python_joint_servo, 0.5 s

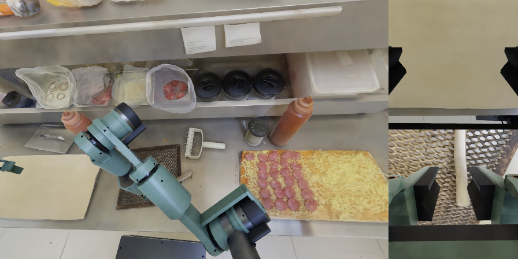R joints 151 -99 -111 -74 29 125 115, 395 -63 56, 0 0 -100, -89 -46 0, 25. L joints 49 81 -89 -108 -30 143 -36, 407 457 107, 0 1 -100, 2 -100 -1, 75. Camera 290 -275 624, 52 10 -85, 7 -99 -8
right.servo_j([2.632, -1.729, -1.945, -1.295, 0.501, 2.173, 1.999])
right.gripper.move(0.025)
left.servo_j([0.860, 1.416, -1.545, -1.892, -0.530, 2.503, -0.629])
left.gripper.move(0.075)

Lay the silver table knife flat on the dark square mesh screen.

right.servo_j([2.620, -1.694, -1.939, -1.327, 0.520, 2.187, 1.969])
right.gripper.move(0.041)
left.servo_j([0.856, 1.412, -1.548, -1.890, -0.532, 2.505, -0.627])
